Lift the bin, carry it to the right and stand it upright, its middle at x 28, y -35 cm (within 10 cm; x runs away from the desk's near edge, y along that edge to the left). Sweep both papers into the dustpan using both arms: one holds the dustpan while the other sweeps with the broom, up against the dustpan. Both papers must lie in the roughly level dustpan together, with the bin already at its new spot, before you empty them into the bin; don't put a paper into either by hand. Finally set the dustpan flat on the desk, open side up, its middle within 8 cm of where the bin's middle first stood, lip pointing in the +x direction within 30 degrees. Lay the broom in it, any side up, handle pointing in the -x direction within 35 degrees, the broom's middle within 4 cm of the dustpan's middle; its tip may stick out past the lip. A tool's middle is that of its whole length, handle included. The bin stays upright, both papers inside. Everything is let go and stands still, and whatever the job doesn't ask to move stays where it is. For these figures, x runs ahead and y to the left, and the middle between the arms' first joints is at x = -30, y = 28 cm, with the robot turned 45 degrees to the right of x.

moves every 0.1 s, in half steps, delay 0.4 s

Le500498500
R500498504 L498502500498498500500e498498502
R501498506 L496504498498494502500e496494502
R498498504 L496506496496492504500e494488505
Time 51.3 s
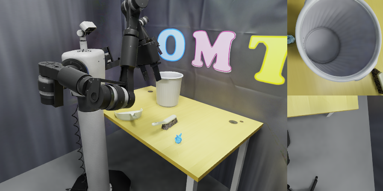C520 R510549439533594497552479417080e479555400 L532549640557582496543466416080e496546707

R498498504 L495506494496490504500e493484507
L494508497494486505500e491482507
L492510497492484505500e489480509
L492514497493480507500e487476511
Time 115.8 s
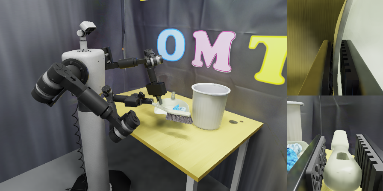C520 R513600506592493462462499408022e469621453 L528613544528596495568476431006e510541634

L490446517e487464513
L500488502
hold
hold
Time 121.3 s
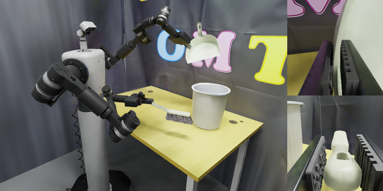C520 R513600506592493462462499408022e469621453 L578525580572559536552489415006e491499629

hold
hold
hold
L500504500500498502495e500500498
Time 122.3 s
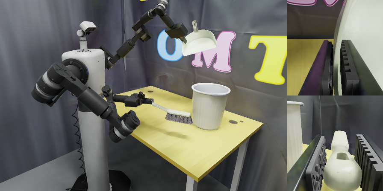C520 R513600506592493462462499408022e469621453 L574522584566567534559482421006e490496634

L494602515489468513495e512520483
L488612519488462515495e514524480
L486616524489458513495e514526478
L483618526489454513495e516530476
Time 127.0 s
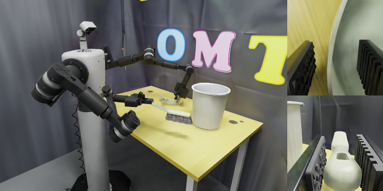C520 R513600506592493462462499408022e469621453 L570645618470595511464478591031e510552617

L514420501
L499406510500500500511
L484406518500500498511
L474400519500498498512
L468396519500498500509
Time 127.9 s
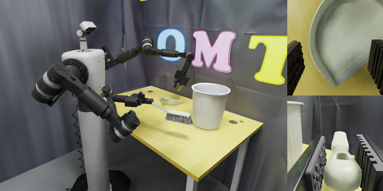C520 R513600506592493462462499408022e469621453 L568613622469594510463478590051e505529616

L472410521500500498510
L476418519500500498507
L481436514500500500506
L485454510e484464522
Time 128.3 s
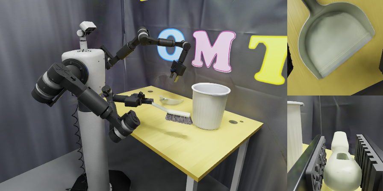C520 R513600506592493462462499408022e469621453 L560594627469595511464478590068e498511616

L492478505e490476519
L500492500
hold
hold
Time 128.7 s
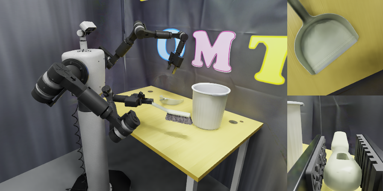C520 R513600506592493462462499408022e469621453 L556580630469594512464477590079e493502618

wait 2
R504494502500498496490e504496496
R519476508497494488490e513486489
R536454518494490479490e524470481
R551432527491484471490e535454472
R562416536486478463490e542438463
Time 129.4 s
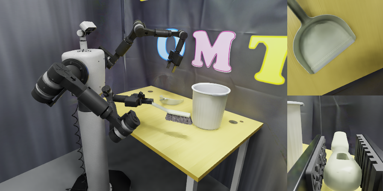C520 R513599506592493462462500408022e470620452 L555579630470595511464478591079e492500620

R567406541484476459490e546426457
R567398547480472458490e545414453
R566396551476470458490e543404449
R566400549472470463490e539396448
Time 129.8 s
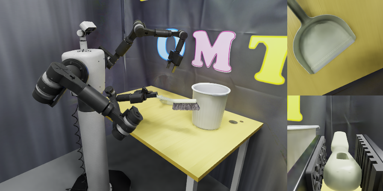C520 R523585513593471476475501403022e476611448 L555579630470595511464478591079e492500620

R563408548468470467490e533390446
R563416542467472471490e525388449
R562424532467474475490e517388450
R558430520468480481490e509394455
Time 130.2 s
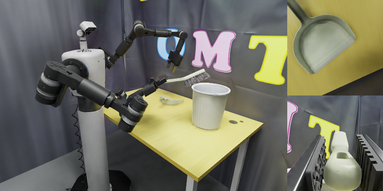C520 R537565526582443504498489401022e484593438 L555579630470595511464478591079e492500620

R555442510470484487490e502404460
R550450501475488491490e496416464
R542460496477492492490e495430470
R532470495483494496490e494450479
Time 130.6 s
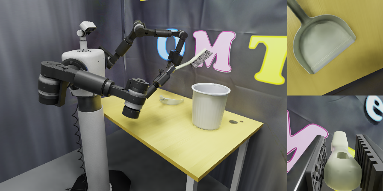C520 R550550535567435536514464408022e488571428 L555579630470595511464478591079e492500620

R519480494492498497490e497470488
R508492495e498488496
hold
hold
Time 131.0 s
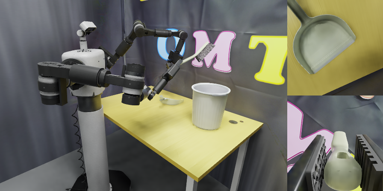C520 R559542535561439551520449416022e488558423 L555579630470595511464478591079e492500620

hold
hold
R502518520499496508490e503504510
R509568567497486526490e511518533
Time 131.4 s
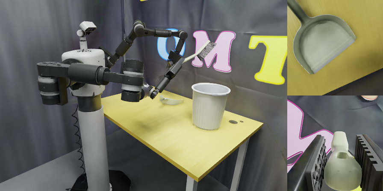C520 R560541535560439552519448417022e488556423 L555579630470595511464478591079e492500620

R507626624497472547490e519536564
R489670668497462565490e520550590
R458690695498456575490e517556607
R424684695502456576490e510558612
R402660679504460572490e501554604
R402618643504468558490e497542585
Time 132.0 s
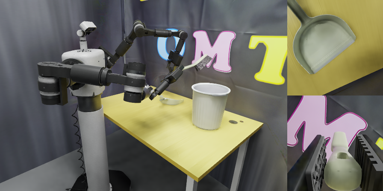C520 R562566556566463565550457425022e490561433 L555579630470595511464478591079e492500620

R429566588502480534490e495526553
R470524535501492512490e498512522
R495504507
hold
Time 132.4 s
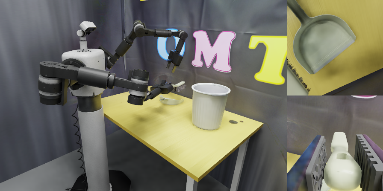C520 R544600593555494583583495445022e492570451 L555579630470595511464478591079e492500620

hold
hold
R499510506
R497522510
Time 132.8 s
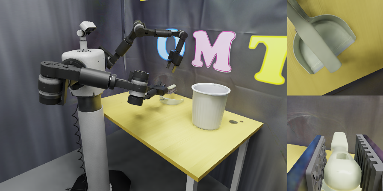C520 R540603598552496585585500448022e491573457 L555579630470595511464478591079e492500620

R495526513
R495520511
R495520511
R495524511e490540505
R495526513e488546503
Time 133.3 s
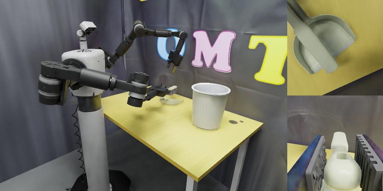C520 R540606599553496585585500447022e491576457 L555579630470595511464478591079e492500620

R499520506
R497522506
R497524508
R497528510
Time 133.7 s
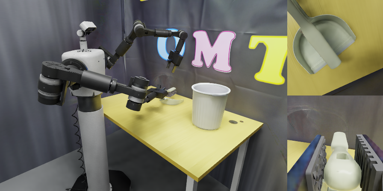C520 R539611601552497585585500448022e489582459 L555579630470595511464478591079e492500620

R497520508
R496522504e488536499
R498526504e484544500
R500532502
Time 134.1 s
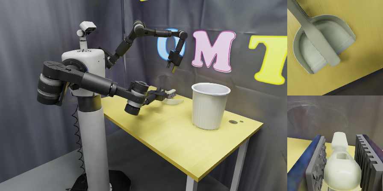C520 R539616603553497585585499447022e487588461 L555579630470595511464478591079e492500620

R500522502
R498522500
R500526500
R500530500
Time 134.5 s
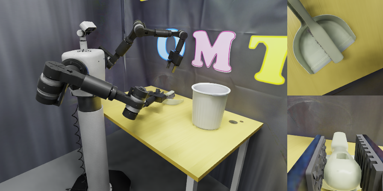C520 R538620604552496585585499448022e485595462 L555579630470595511464478591079e492500620

R500522500e482536498
R498510500500500500523e488524497
R500504498500500502523
R500502500500500500515
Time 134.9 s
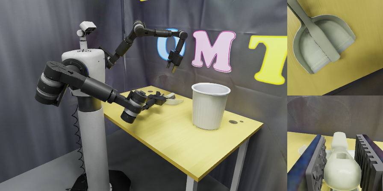C520 R539625604553496585585499447022e482599462 L555579630470595511464478591079e492500620

hold
hold
hold
R499476494
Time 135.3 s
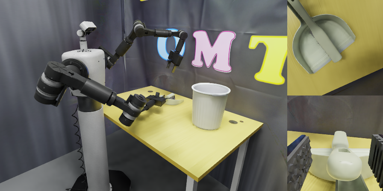C520 R538626605552496585585500448044e481603463 L555579630470595511464478591079e492500620

R499452488
R504432465500500500508
R512420442500500498508
R518422424498500496515
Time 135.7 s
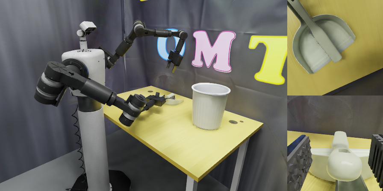C520 R537626605552497585585501448044e482600461 L555579630470595511464478591079e492500620

R519426414500500498512
R517430416500500498513e509436417
R520436421500500498510
R516448438500500498508
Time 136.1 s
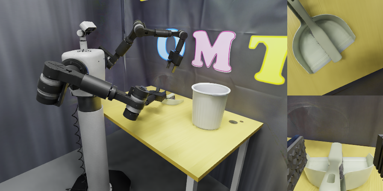C520 R538610595552497585585501448061e487587451 L555579630470595511464478591079e492500620

R513462452500502498506
R506480477
R501494494
hold
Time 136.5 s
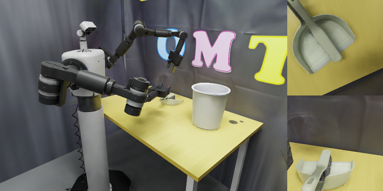C520 R541598579552497585585500448078e490575437 L555579630470595511464478591079e492500620

hold
hold
hold
hold
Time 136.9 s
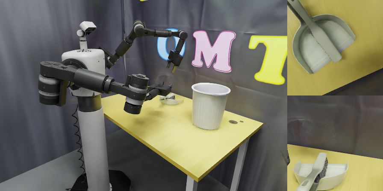C520 R542595576552496585585500448079e489572433 L555579630470595511464478591079e492500620

hold
hold
hold
hold
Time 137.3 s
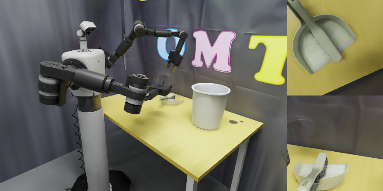C520 R542595576552496585585500448079e489572433 L555579630470595511464478591079e492500620

hold
hold
hold
hold
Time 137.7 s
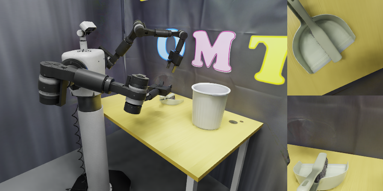C520 R542595576552496585585500448079e489572433 L555579630470595511464478591079e492500620

done
